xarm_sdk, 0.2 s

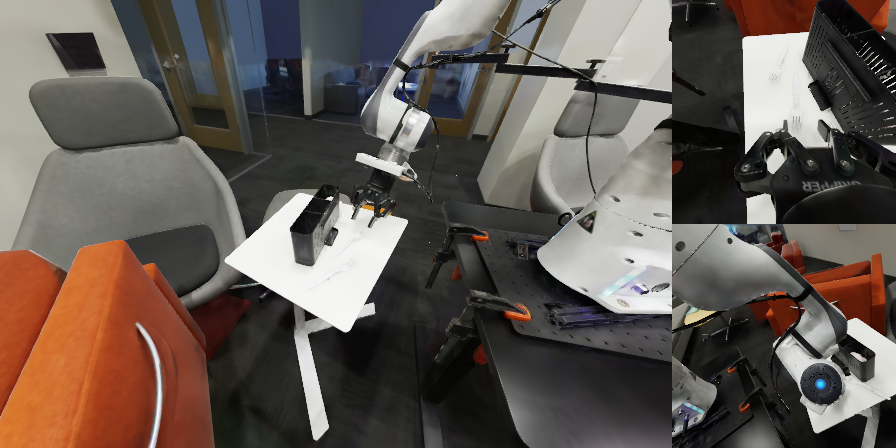R 439 -180 47, 30 54 -79, 89 -46 3, 56. Camera 426 391 468, 13 -78 -61, -98 -18 3
arm.set_servo_cartesian([439.0, -179.7, 47.3, 178.1, -38.2, 63.5])
arm.set_gripper_position(543)

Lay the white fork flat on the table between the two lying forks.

arm.set_servo_cartesian([424.6, -191.4, 107.4, 179.9, -38.4, 62.3])
arm.set_gripper_position(840)
